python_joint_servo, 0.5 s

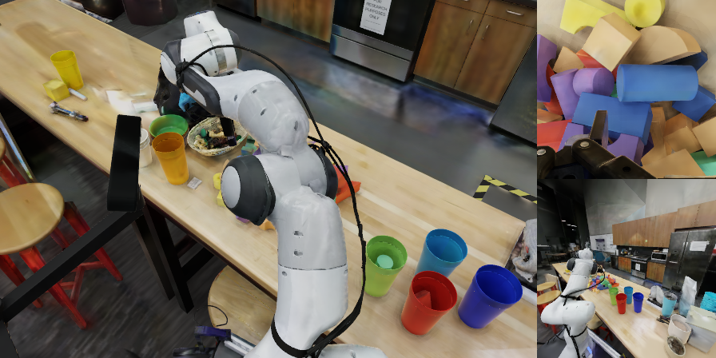R joints 28 45 31 -52 -26 77 107, 509 451 144, -12 -25 -96, 81 53 -24, 87. Camera -196 -18 871, 61 31 -73, 44 -90 -1
arm.servo_j([0.491, 0.786, 0.540, -0.902, -0.450, 1.345, 1.868])
arm.gripper.move(0.087)

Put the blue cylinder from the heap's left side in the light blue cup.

arm.servo_j([0.398, 0.714, 0.539, -1.171, -0.406, 1.522, 1.970])
arm.gripper.move(0.088)
